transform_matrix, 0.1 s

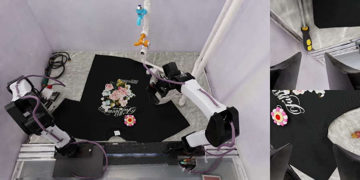R 264 -135 157, 24 55 -80, 82 -56 -14, 87. L 172 505 96, -8 2 -100, -47 -88 2, 50. Camera -190 9 945, 53 -4 -85, -2 -100 3
right matrix: 0.522 0.818 0.242 0.264 0.621 -0.559 0.549 -0.135 0.585 -0.137 -0.800 0.157; gripper: 0.087
left matrix: 0.877 -0.474 -0.081 0.172 -0.475 -0.880 0.016 0.505 -0.079 0.024 -0.997 0.096; gripper: 0.050

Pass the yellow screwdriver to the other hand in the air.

left matrix: 0.865 -0.488 -0.116 0.170 -0.486 -0.873 0.045 0.525 -0.123 0.017 -0.992 0.088
